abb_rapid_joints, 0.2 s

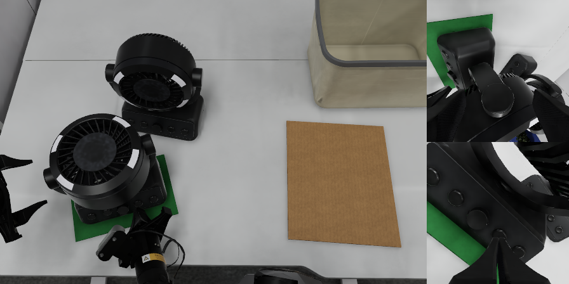R joints 84 139 -85 90 -54 -87, 228 183 53, 84 32 -45, 54 -62 57, 0. L joints 51 70 -41 -47 68 -35, 242 362 197, 56 -36 -74, 82 34 46, 75. Camera 0 3 854, 45 2 -89, 2 -100 -2
T_ROB_R: MoveAbsJ [84.3,139.0,-85.1,89.6,-53.8,-87.0], vmax, fine, tool0;
T_ROB_R: g_MoveTo 0.0;
T_ROB_L: MoveAbsJ [51.4,69.6,-40.6,-47.4,68.3,-35.4], vmax, fine, tool0;
T_ROB_L: g_MoveTo 74.7;

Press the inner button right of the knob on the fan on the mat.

T_ROB_L: MoveAbsJ [51.4,69.7,-40.9,-47.7,68.8,-35.1], vmax, fine, tool0;
T_ROB_L: g_MoveTo 74.6;
